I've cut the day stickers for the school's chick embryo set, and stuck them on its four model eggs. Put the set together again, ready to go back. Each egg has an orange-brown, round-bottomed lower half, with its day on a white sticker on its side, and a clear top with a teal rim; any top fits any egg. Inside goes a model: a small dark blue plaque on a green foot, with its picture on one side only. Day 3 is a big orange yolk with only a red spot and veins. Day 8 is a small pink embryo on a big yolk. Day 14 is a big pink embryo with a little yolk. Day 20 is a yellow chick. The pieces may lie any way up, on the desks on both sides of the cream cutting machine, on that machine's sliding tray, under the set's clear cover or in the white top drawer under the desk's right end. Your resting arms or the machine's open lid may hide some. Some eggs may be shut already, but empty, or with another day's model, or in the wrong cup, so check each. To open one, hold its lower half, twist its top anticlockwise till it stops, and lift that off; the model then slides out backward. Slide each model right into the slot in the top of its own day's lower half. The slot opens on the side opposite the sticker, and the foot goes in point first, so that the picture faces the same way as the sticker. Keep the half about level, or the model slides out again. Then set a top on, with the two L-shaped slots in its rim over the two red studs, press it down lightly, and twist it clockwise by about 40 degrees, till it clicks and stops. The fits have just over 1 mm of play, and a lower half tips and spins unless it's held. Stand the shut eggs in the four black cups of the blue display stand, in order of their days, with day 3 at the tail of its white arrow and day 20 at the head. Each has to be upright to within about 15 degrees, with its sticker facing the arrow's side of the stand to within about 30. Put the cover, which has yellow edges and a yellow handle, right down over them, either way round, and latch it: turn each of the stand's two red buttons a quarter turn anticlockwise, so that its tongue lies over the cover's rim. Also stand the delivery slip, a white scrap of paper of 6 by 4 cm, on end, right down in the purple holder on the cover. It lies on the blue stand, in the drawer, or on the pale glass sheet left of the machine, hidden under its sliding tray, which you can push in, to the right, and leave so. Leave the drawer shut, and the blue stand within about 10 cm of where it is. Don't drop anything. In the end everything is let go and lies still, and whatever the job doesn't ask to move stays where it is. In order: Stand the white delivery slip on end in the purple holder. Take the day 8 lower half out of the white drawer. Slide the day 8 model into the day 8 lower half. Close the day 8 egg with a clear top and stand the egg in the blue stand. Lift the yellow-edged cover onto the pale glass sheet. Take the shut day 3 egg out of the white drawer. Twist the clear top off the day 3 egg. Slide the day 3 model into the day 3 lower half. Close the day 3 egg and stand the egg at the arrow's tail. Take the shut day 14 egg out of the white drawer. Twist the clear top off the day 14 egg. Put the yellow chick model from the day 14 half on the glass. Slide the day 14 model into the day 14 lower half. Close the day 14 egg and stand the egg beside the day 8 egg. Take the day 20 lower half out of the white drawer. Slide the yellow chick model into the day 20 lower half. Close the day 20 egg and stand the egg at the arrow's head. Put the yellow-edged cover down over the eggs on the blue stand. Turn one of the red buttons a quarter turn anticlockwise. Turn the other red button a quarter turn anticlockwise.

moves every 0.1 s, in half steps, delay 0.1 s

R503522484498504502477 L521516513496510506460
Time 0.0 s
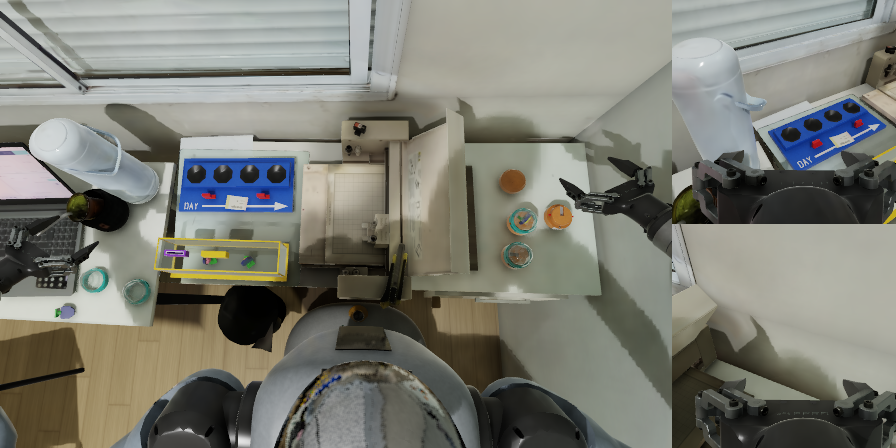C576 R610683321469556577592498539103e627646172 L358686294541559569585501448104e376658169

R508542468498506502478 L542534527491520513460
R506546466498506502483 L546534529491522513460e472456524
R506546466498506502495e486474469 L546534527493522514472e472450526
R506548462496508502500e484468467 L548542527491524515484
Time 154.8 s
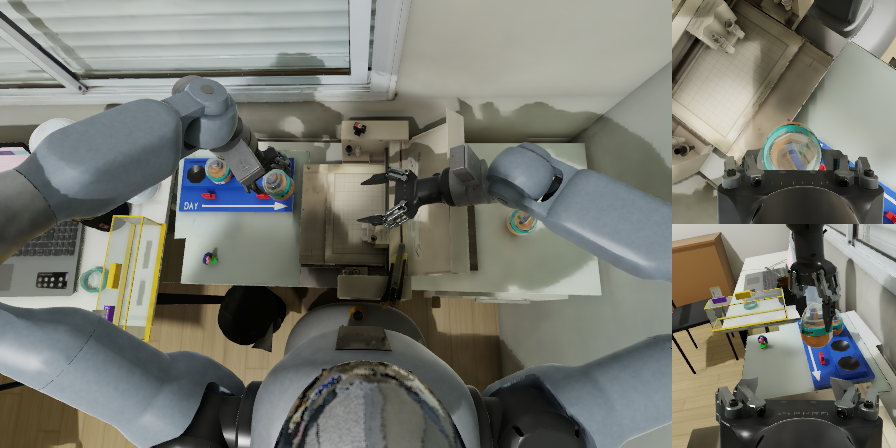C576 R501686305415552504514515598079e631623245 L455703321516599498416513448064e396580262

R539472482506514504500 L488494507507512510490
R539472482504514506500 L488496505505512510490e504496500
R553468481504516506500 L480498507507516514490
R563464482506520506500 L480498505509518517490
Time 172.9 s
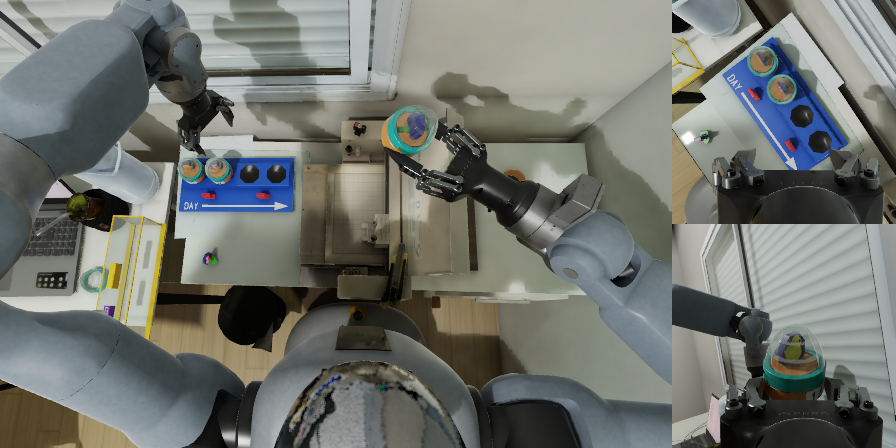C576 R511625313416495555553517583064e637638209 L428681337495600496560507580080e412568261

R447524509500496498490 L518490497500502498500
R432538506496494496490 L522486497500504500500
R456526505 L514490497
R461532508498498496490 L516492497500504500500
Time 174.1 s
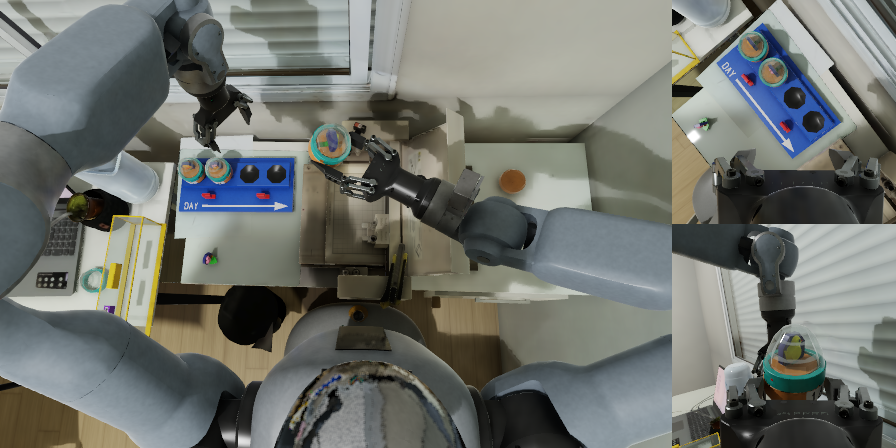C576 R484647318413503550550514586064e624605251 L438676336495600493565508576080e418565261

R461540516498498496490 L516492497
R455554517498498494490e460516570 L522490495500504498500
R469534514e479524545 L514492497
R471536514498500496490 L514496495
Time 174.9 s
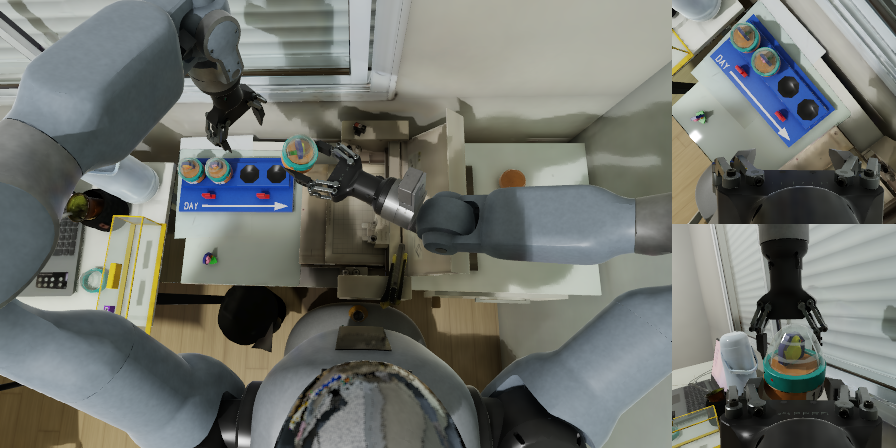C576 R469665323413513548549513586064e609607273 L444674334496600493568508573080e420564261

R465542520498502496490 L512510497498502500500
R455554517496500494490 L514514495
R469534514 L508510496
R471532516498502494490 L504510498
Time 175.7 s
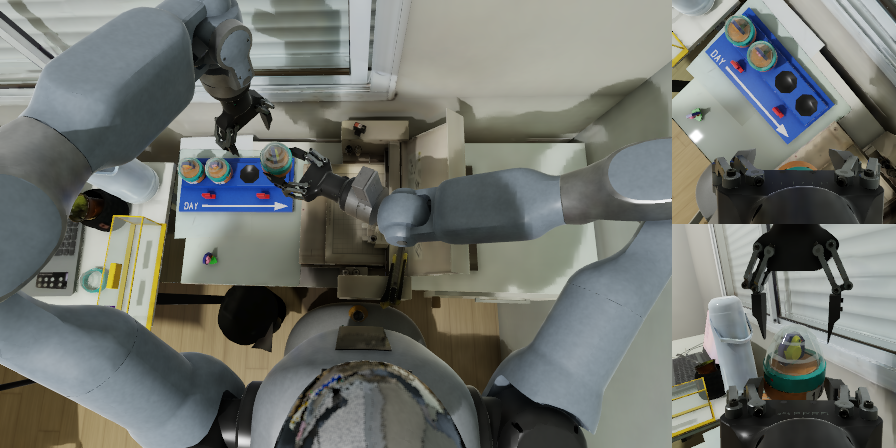C576 R455684328415523548551511585064e594617288 L447678333496600492568509572080e420566263

R467536516498502494490 L498508498
R467538514498502494490 L498508498
R475530515498502496490 L498508498
R481518513 L498506500
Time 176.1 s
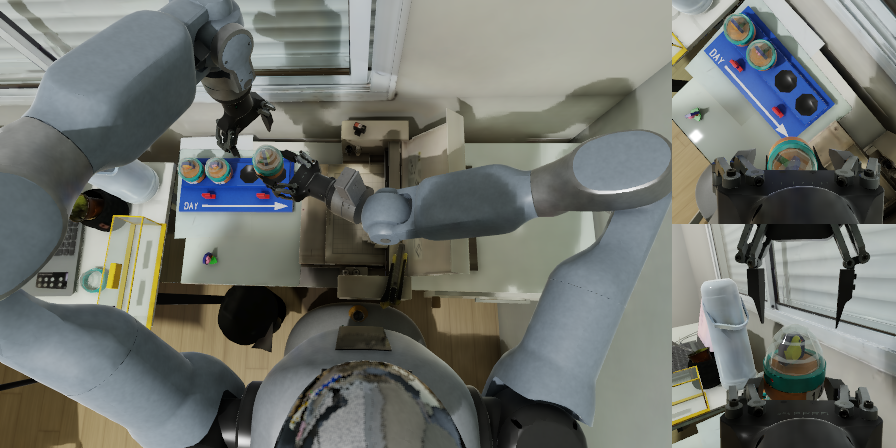C576 R449692331417528548552510585064e587621292 L447679333496600492569509572080e420566263

R483512511500500498490 L496504498
R485512509 L496502500
R488510507498502500490
R490508507
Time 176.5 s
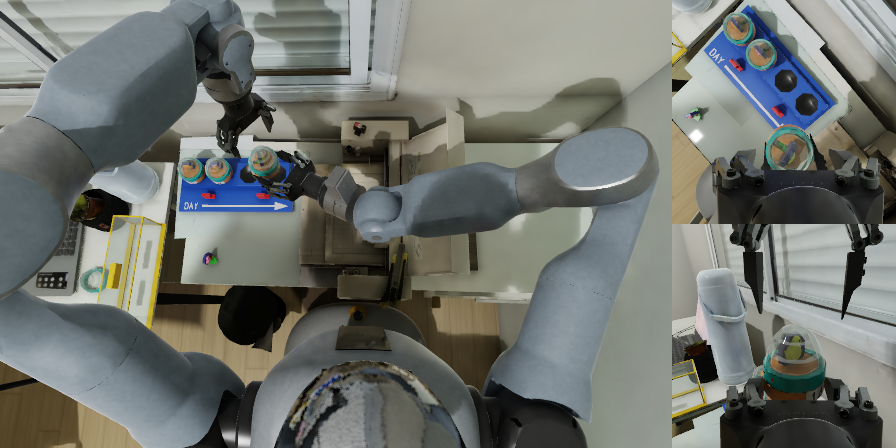C576 R446696332417530548552509585064e583623294 L447679333496600492569509572080e420566263

R490504507500500500490
R492504506
R492504506500500498490
R490506503
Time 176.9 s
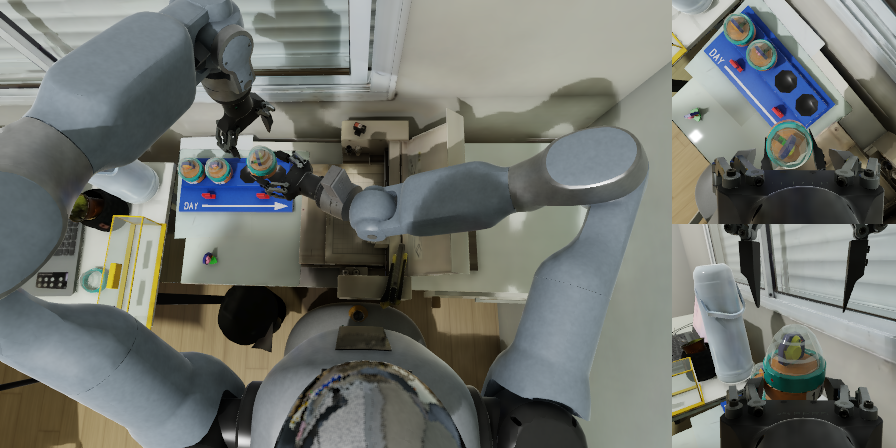C576 R445698333418531548553509585064e581624295 L447679333496600492568509572080e420566263

R492500506e502518502
R496496506e506518500
R500494506
R502494506
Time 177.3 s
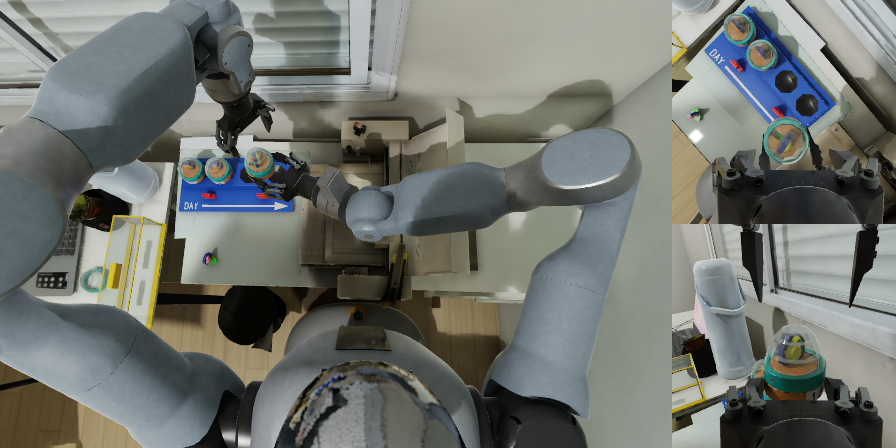C576 R444700333418532547552509585064e580626295 L447679333496600492568509572080e420566263

R502494504
R502494504
R500496502
hold
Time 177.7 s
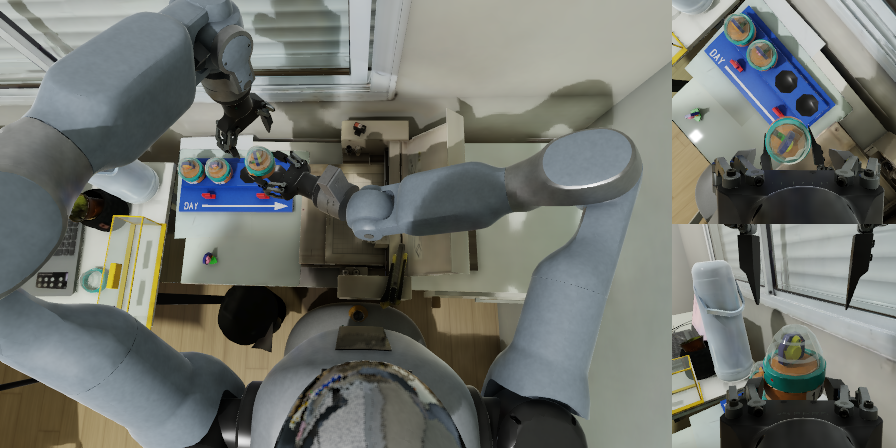C576 R444699333418532548553509584064e581626295 L447679333496600492568509572080e420566263

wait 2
L500516496500502502500
L498530494
L497540488500500504500
L497540488
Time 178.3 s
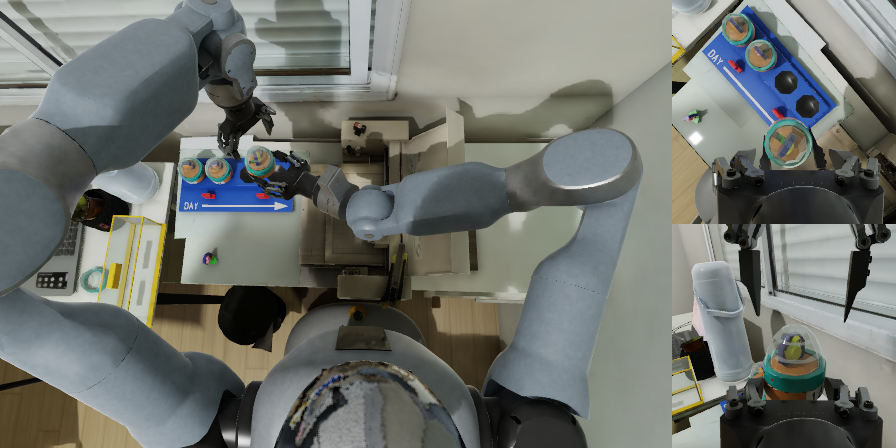C576 R444699333418531548553509584064e581626295 L446683333495600493568509572080e420567264

L501524490
L500520494e486510507
L500522498e483514509
L502526494
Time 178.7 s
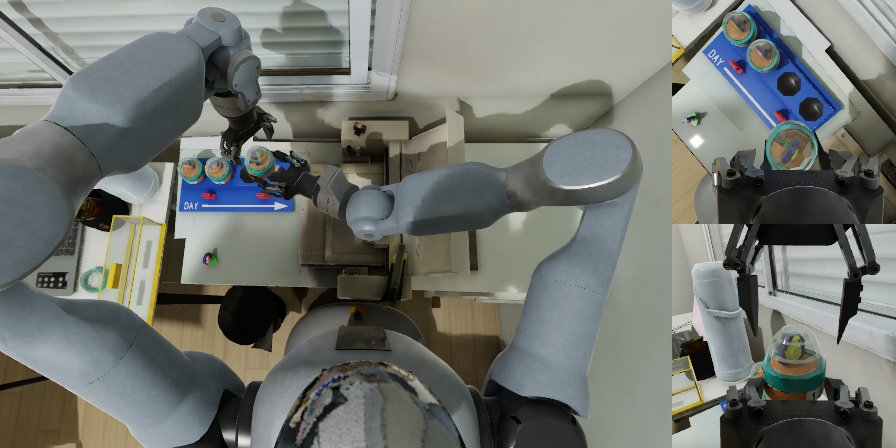C576 R444699333418531548553509584064e581626295 L446688332494600493568510573080e419568265

L504520496
L504514498
L502512498
L500512498
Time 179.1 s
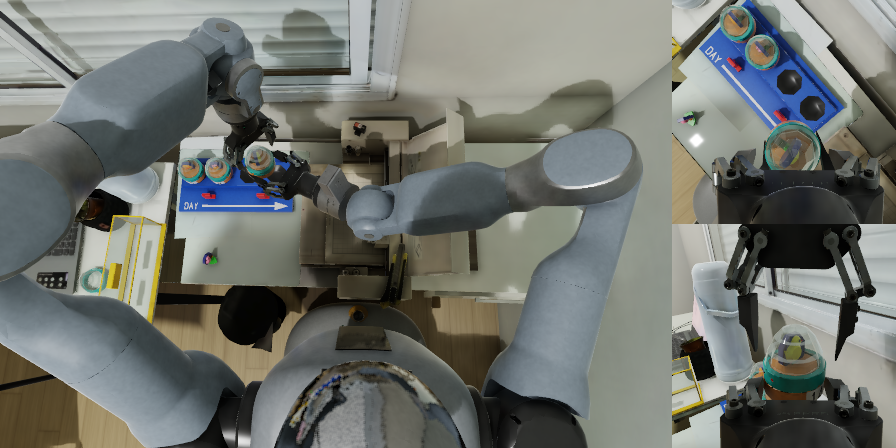C576 R444699333418531548553509584064e581626295 L446692331494600493568510572080e418570267

L500514498
L500514498e486510505
L500510498e486508503
L504504498
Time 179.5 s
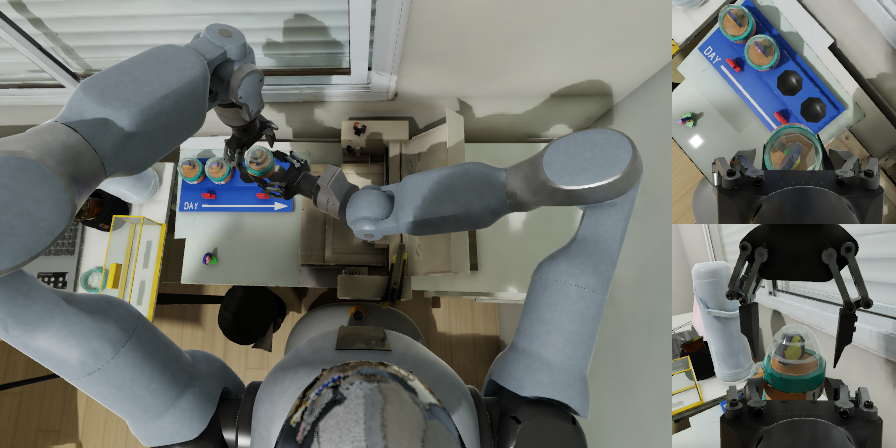C576 R444699333418531548553509584064e581626295 L445694331494600493568510573080e417571268

L504500498
L504498500
L504498500
L504498500
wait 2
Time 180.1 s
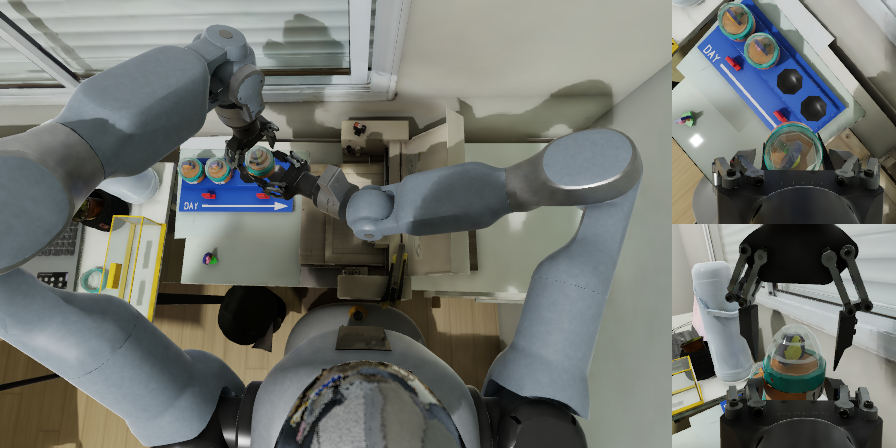C576 R444699333418531548553509584064e581626295 L446694331494600492568510572080e417571268

L502500500502500500460
L500500500502500500460
L500500498500502500460
L500500500500500500460
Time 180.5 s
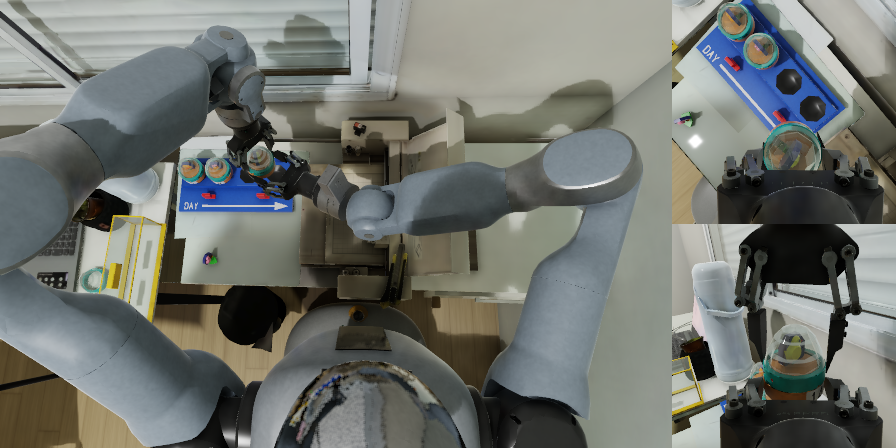C576 R444699333418531548553509585064e581626295 L446695331494600493568509572064e417571268

L500500500500500500460
L500500500500500500460
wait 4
L500500500502486500490
L500500500502472502490
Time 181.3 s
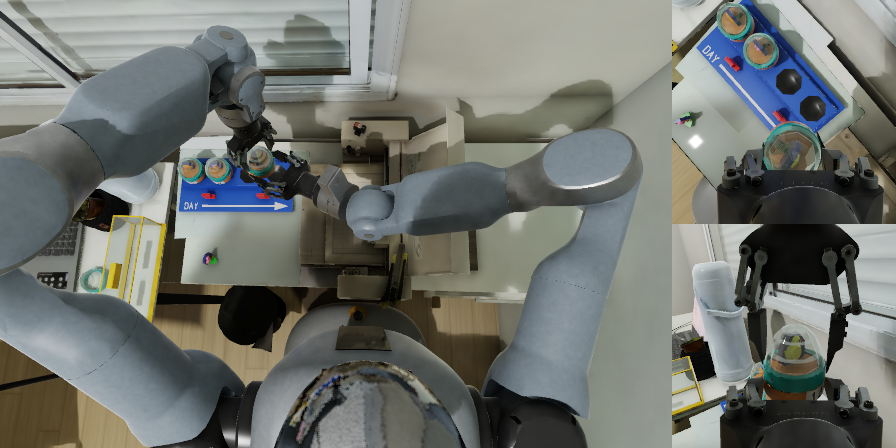C576 R444699333418531548553509584064e581626295 L446695331494600493567509574064e417571268

L500500500502468502490
L500500500502468502490
L500500500502466502490
L500500500502466502490
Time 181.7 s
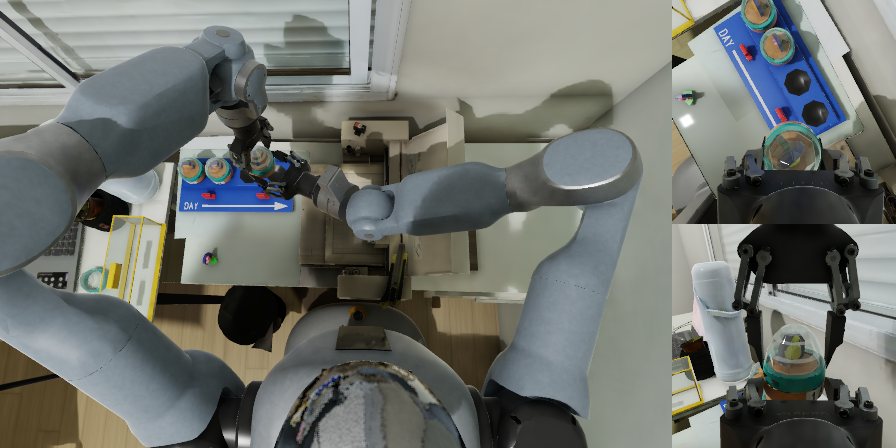C576 R444699333418531548553509584064e581626295 L446695331494600493548509587064e418570268

L500500500502468502490
L500500500502468502490
L500500500502468502490e492502500
L500500500504468502490e490504499
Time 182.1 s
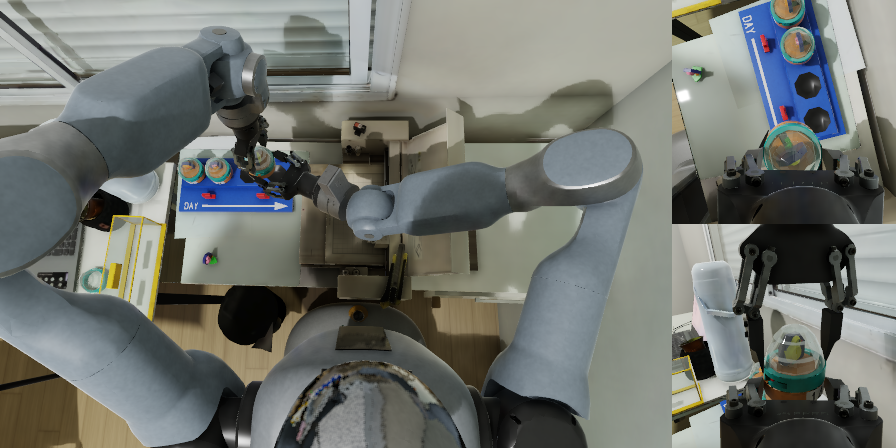C576 R444699333418531548553509584064e581626295 L446694331494600493526508596064e419570268

L500500500504466502490
L500500498502466502490
L500500500500482500490
hold
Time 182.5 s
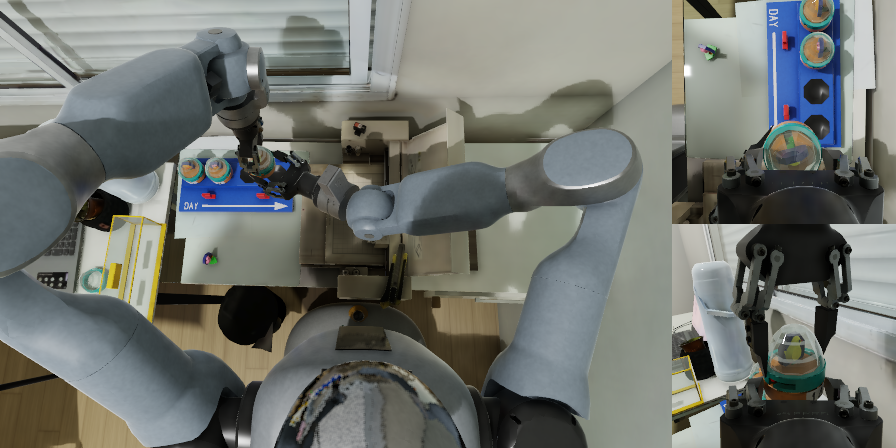C576 R444699333418531548553509585064e581626295 L446694331494600493504507600064e418570267

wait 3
L500496502
L502490502
L502490502
L502486502502502500490
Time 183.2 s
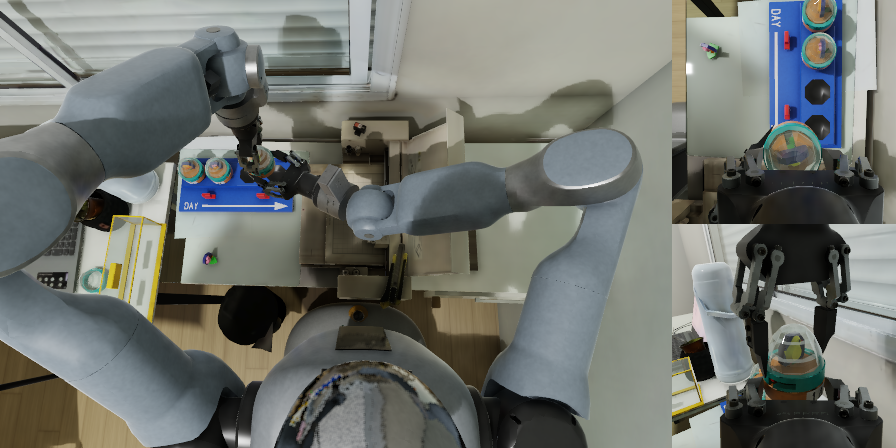C576 R444698333418531548553509584064e581626295 L446694331495600493503507600064e418570267

R500504498 L504484502
R502506498 L504484502
R502506498 L504486502500504500490
R500506498 L504486502e492502498
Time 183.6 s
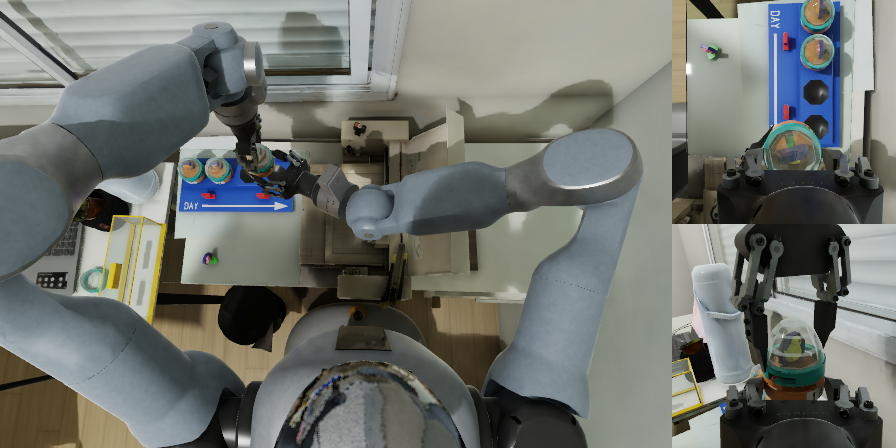C576 R444698334418531548553509584064e581626295 L446692331495600493504507600064e418569266

L504488502e490504497
L500494502
hold
hold
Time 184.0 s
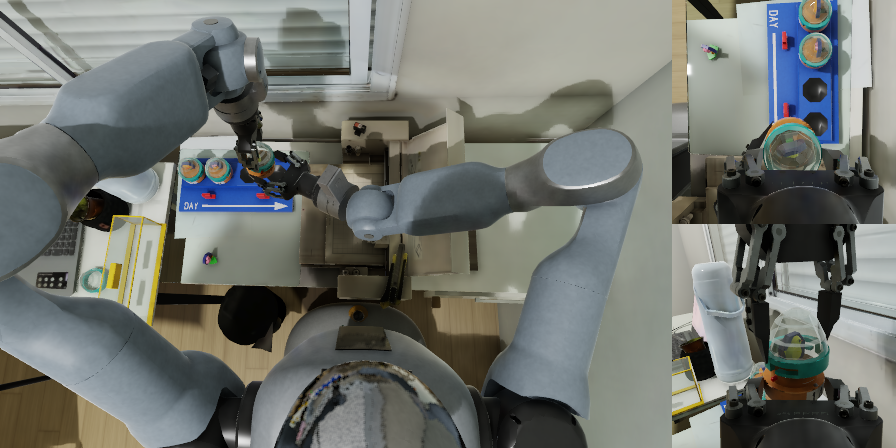C576 R444699333418531548553509584064e581626295 L446690331495600493505507600064e417569266

hold
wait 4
L504468504
L508438506
L496414496502502498490
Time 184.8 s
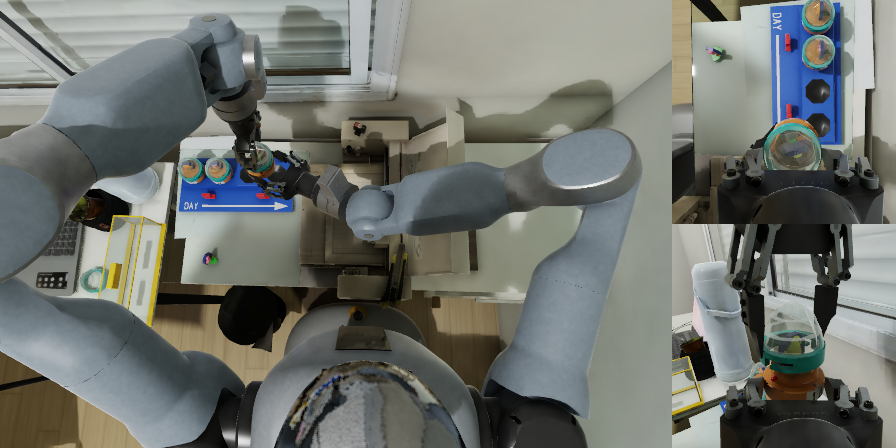C576 R444699333418531548553509584064e581626295 L446687331495600492505508600064e416569264

L480412473502504496490
L463442454
L459472441502502496490
L458488433
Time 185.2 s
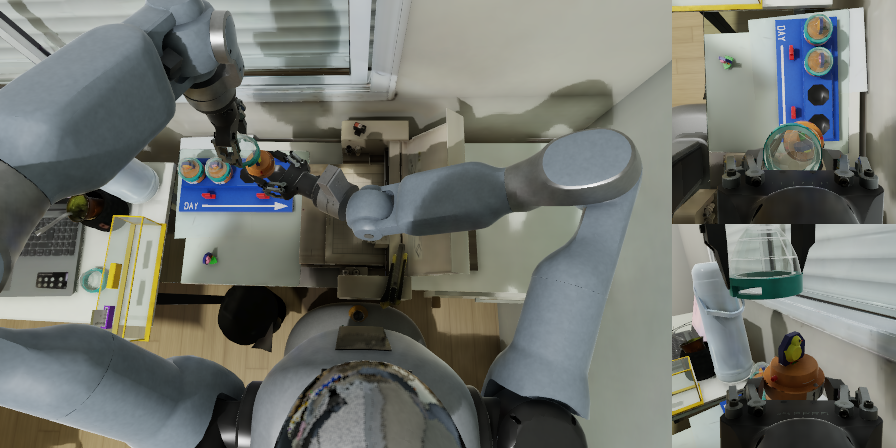C576 R444699333418531548553509584064e581626295 L442672325497600494507506600064e413563253

L474492458e491482451
L472494458500502498490e495484452
L459494449500502498490
L452492441500502496490
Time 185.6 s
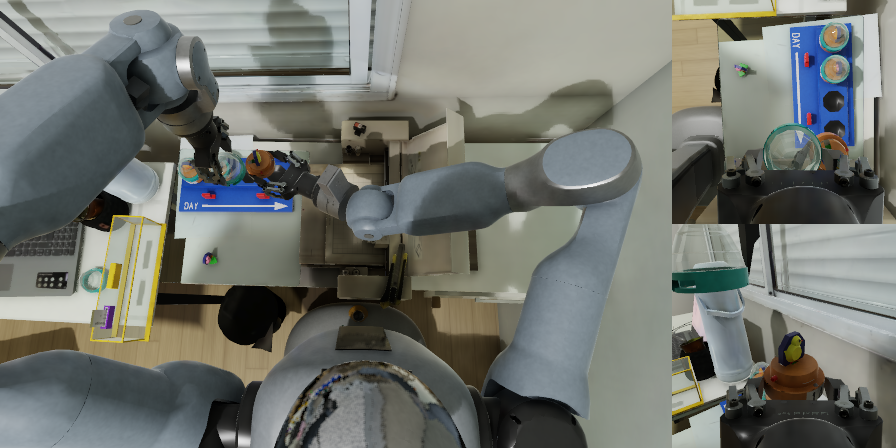C576 R444699333418531548553509584064e581626295 L436670316498600495508506600064e408561243

L470498458
L467518476e489498475
L453538485500502498490e487504485
L449538485
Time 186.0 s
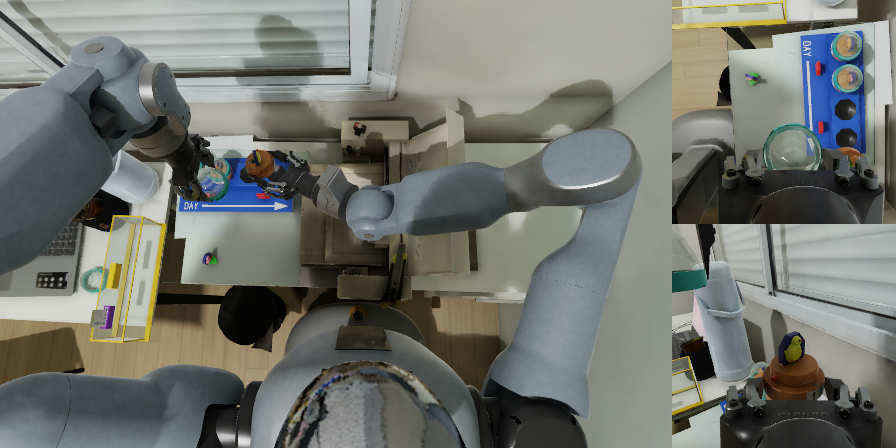C576 R444699333418531548553509584064e581626295 L428672309500600495509505599064e402561234

L479550487
L503564488500500498490
L509578483498502498490
L505552484
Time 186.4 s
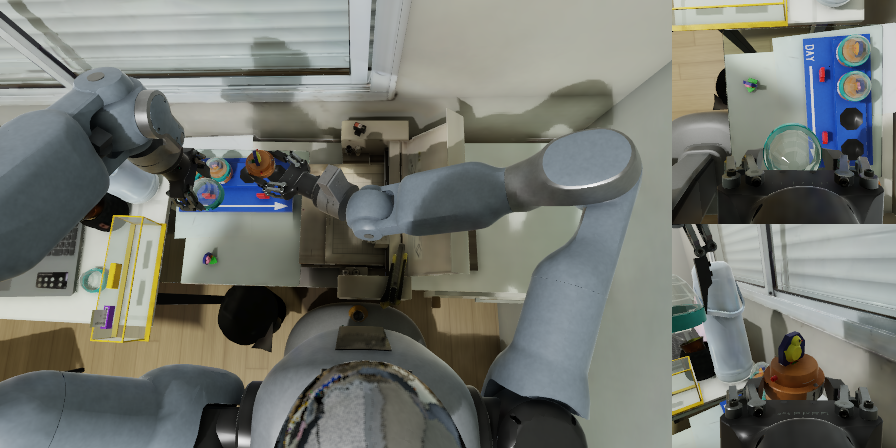C576 R444699333418531548553509584064e581626295 L424682308501600496510504599064e399564235

L511550483
L515560487502500498490
L521574477
L513548481e507504524
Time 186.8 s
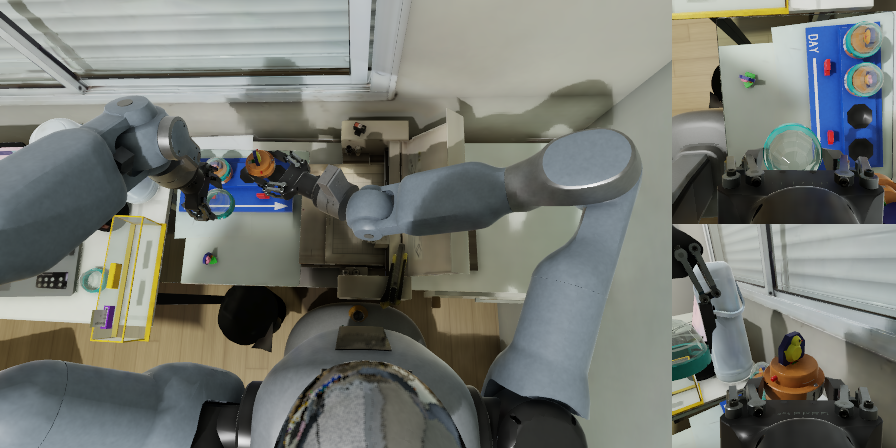C576 R444699333418531548553509584064e581626295 L426694306502600497510503599064e397566240

L515548481e512502529
L519558485
L524572473
L517546481
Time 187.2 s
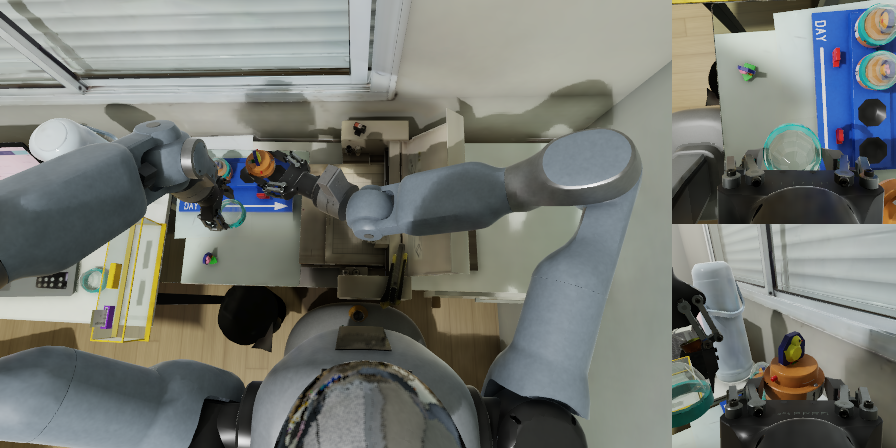C576 R444699333418531548553509584064e581626295 L430705303502600497510502599064e398568246

L517546481498500502490
L521558485
L526572474
L517546481500500500490
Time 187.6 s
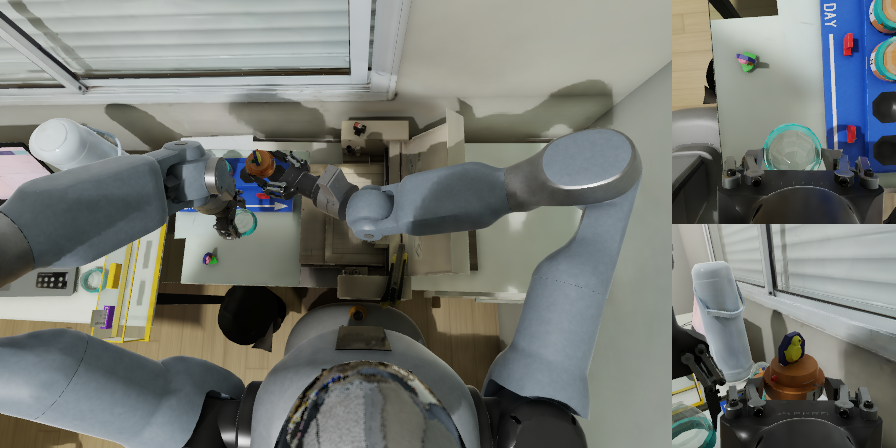C576 R444699333418531548553509584064e581626295 L433716301501600497510502599064e398572254

L517546481
L521558483500500502490
L524572475
L515546483
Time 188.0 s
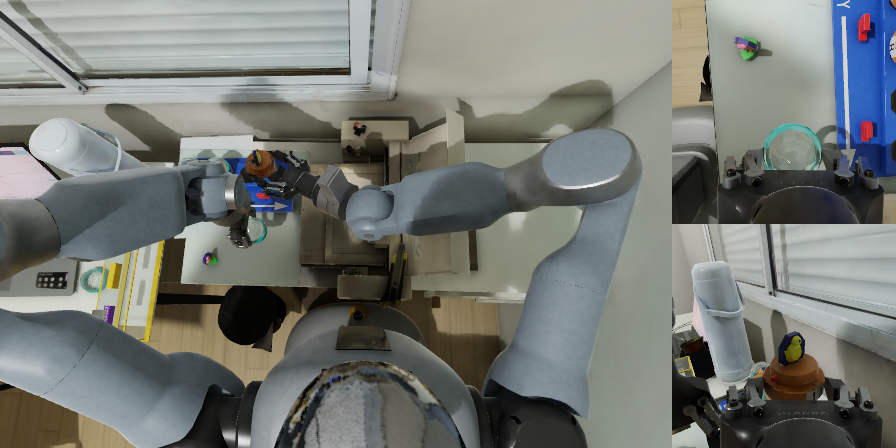C576 R444699333418531548553509584064e581626295 L437726298501600498509502600064e399577262

L511544485500500502490
L511550491
L513554483
L509544489e520524537
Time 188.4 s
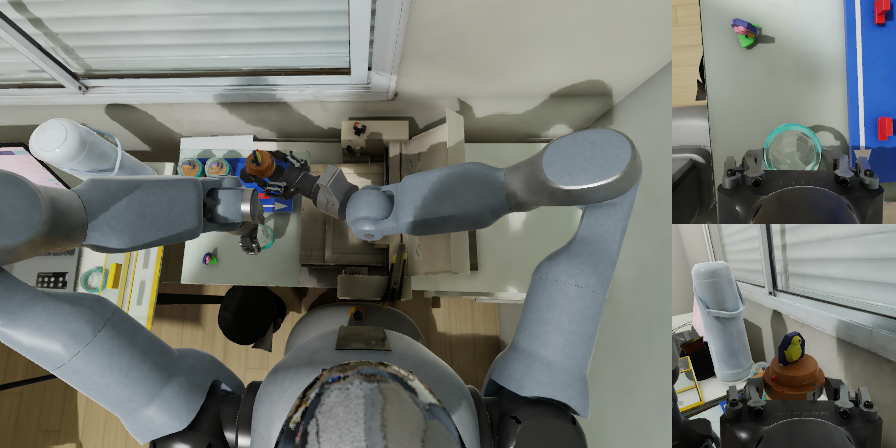C576 R444699333418531548553509584064e581626295 L439736296500600498509502600064e400584270

L506530496e522514529
L500524498
L498522498
L498520498
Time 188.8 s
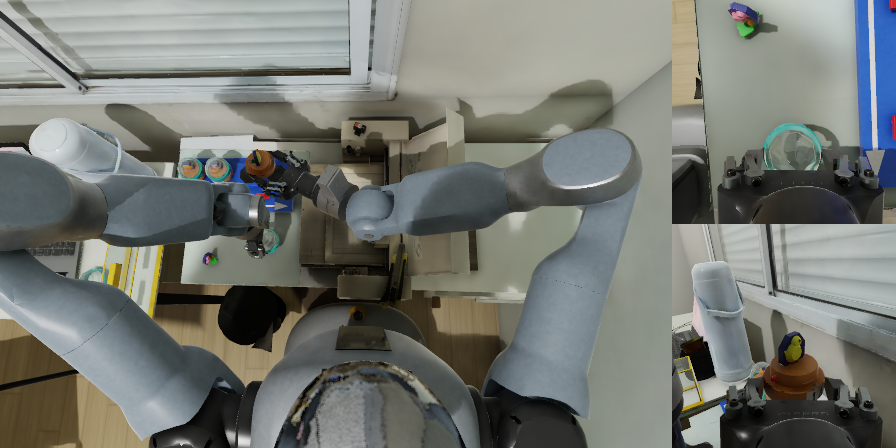C576 R444699333418531548553509584064e581626295 L440742295500600498510502600064e403587275

L500516500
L500514502
L502514502
L502514500
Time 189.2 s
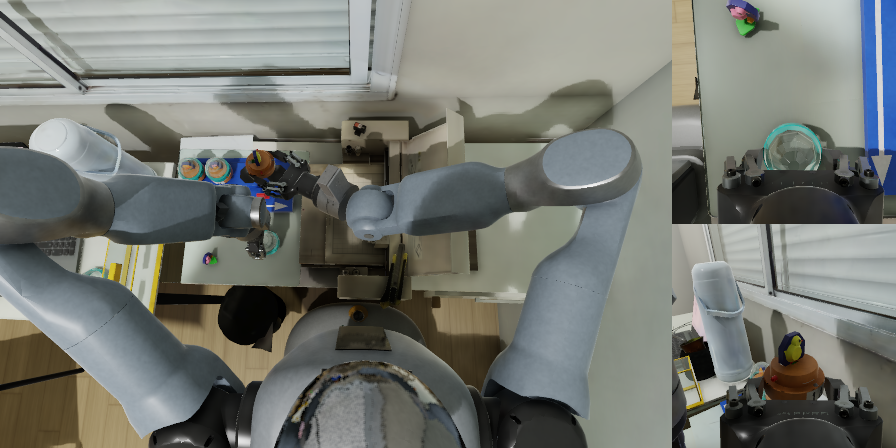C576 R444699333418531548553509584064e581626295 L440745295499600498509502600064e403590277

L502514500
L502508502
L502502502
hold
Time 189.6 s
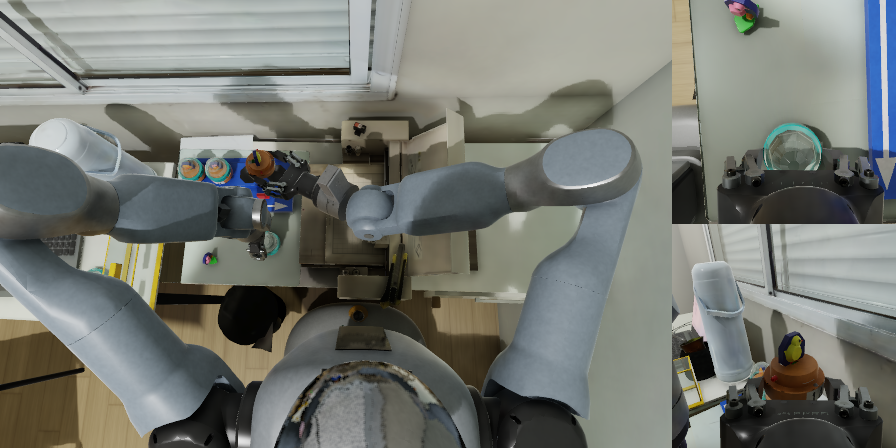C576 R444699333418531548553509584064e581626295 L440747295499600498509502600064e403591279

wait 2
L502502502
L500504502
L500506500
L500508500
L500508500
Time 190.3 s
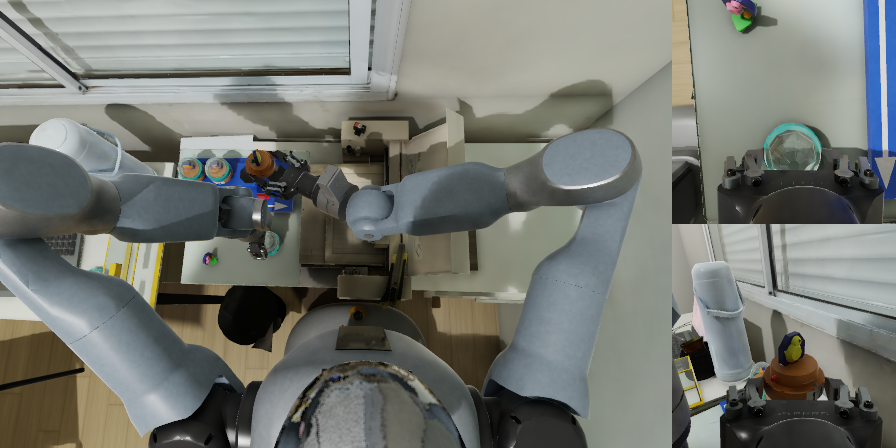C576 R444699333418531548553509584064e581626295 L440748295500600498509502600064e404592279

L500506502502500502490
L500506502
L500500500
L500500500
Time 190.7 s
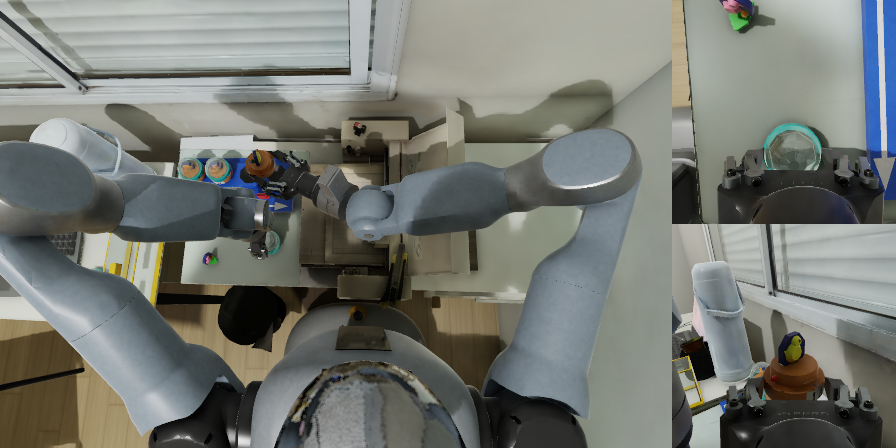C576 R444699333418531548553509584064e581626295 L440749295499600499509501600064e404592280

L500498500
L498496498
L498498500
L500500498
L498500496
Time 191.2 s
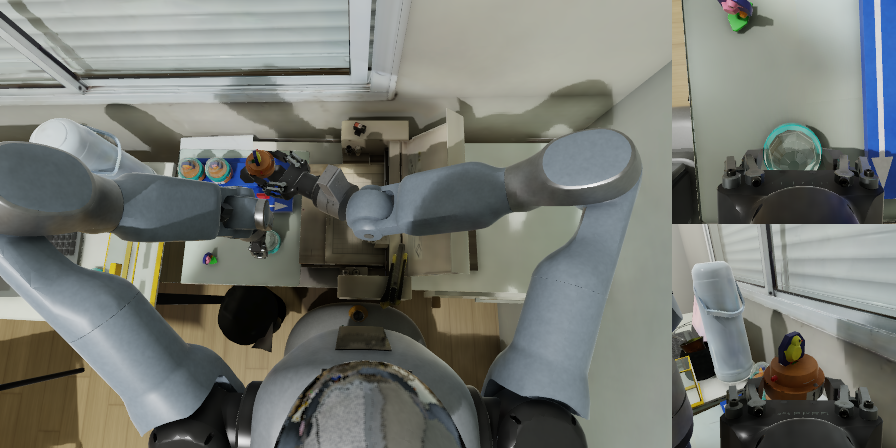C576 R444699333418531548553509584064e581626295 L441748296499600499510501600064e404592280

hold
L498500496500500500514
L498500496500500500511
L500500498500500500509
hold
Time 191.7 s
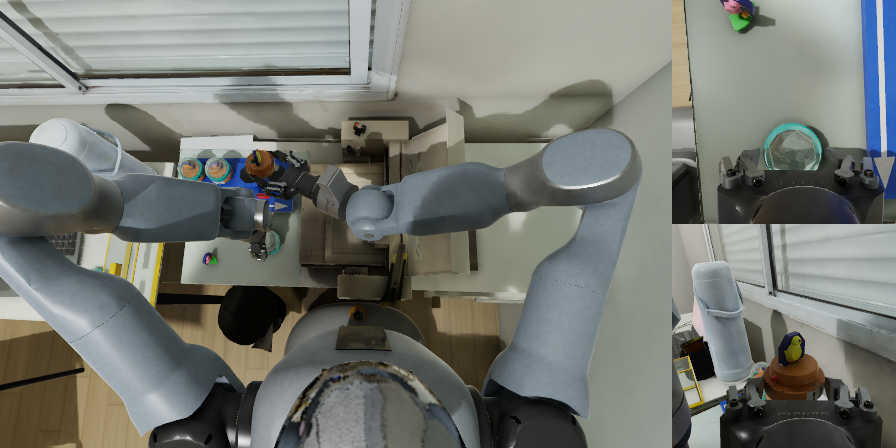C576 R444699333418531548553509584064e581626295 L440748295499600499510501600072e404592279

hold
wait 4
L500466502
L498434502500500496500
L493402514501502488500
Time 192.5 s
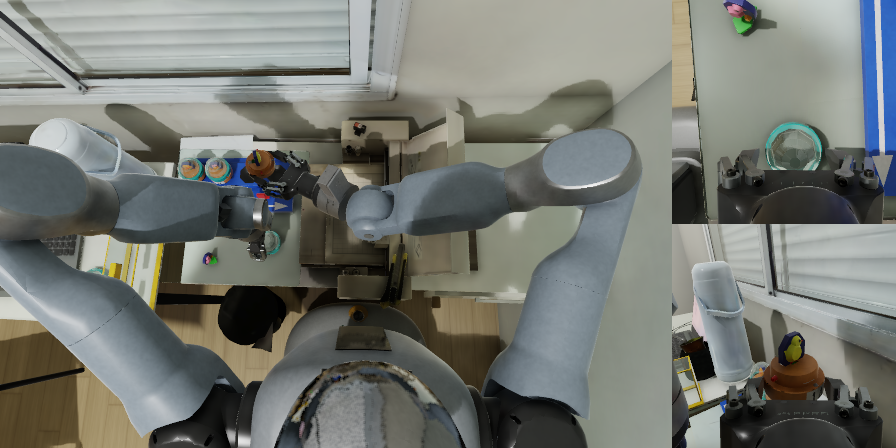C576 R444699333418531548553509584064e581626295 L440744295499600499510501600073e403589276

L485390515499504484500
L478382529501502482500
L476382531501502482500
L477382541503498484500
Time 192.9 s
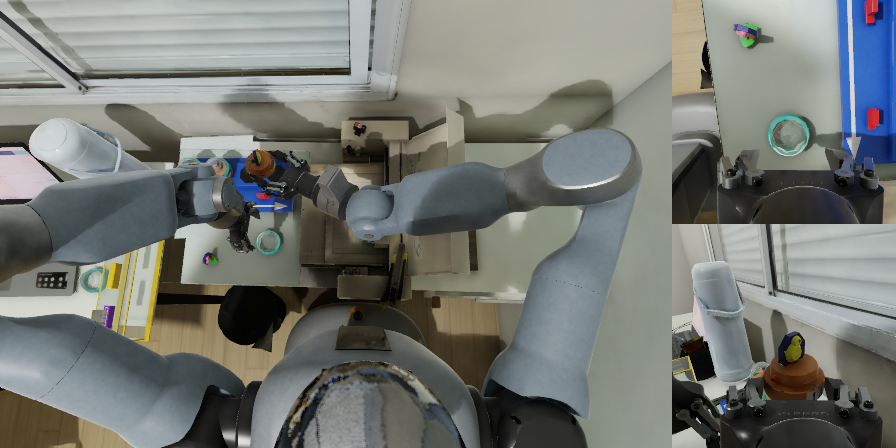C576 R444699333418531548553509584064e581626295 L438722297511599496512502599073e396576257

L481384545503496486500
L489384547501494488500e504468438
L495382550501492488500e511472453
L499382552501490490500
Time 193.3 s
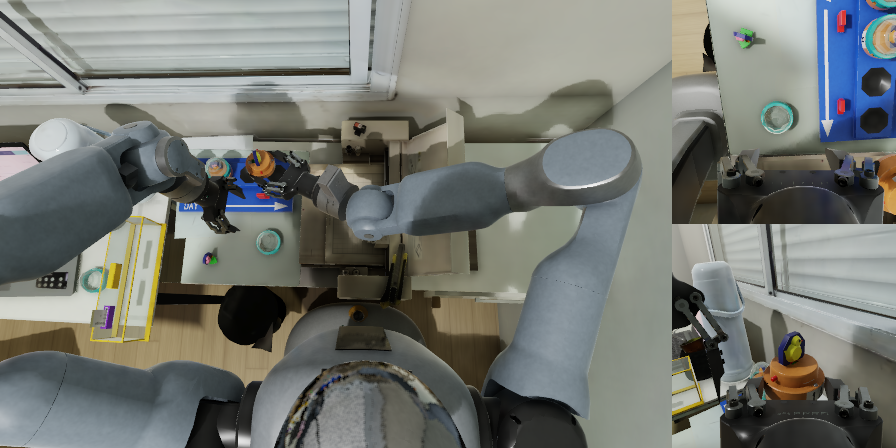C576 R444699333418531548553509584064e581626295 L436699304521598496510502599073e393570242

L503382552500486492500
L509382557500484494500
L510384559498482494500
L510396573498478494500
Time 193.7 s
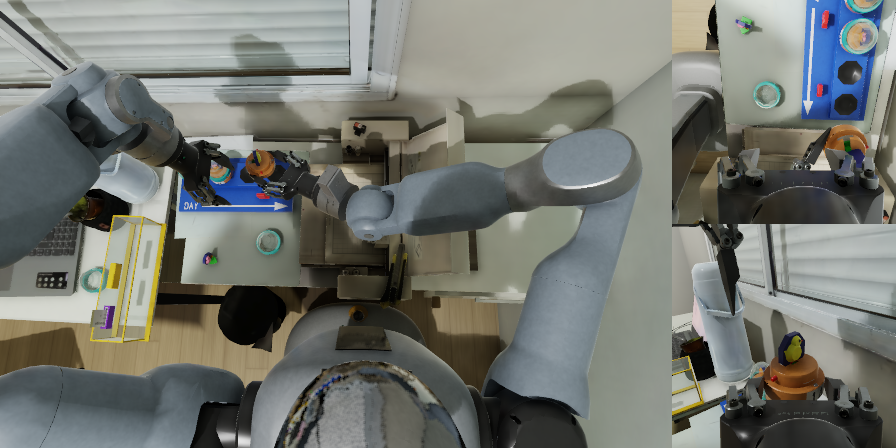C576 R444699333418531548553509584064e581626295 L437677312528596496500505600073e397566237

L511406585498476496500
L507466577498480498500
L506516562500486500500
L504538540496488500500e519508547
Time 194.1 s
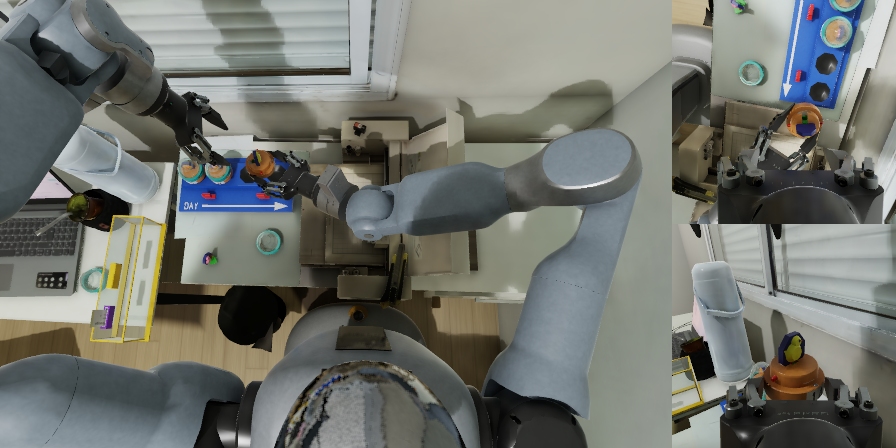C576 R444699333418531548553509584064e581626295 L439665326531595498485506599073e402564243

L506528532498490500500e520506537
L501518524500494500500
L501520512498496500500
L506520506
